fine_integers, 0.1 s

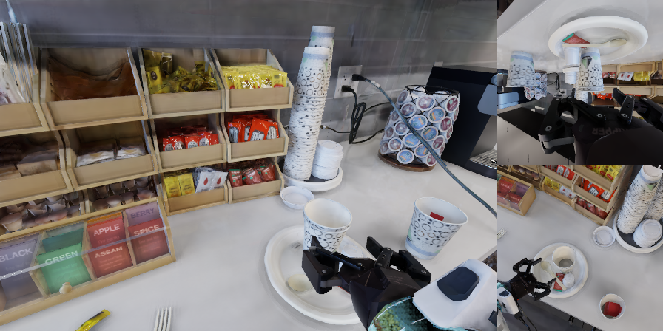R 466 283 122, 87 -40 -30, 42 91 1, 88. Camera 277 549 416, 79 -39 -48, -43 -90 2
46619,28296,12179,4142,18420,-2892,8829

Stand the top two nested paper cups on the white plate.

46715,28299,12309,4126,18683,-2950,8840
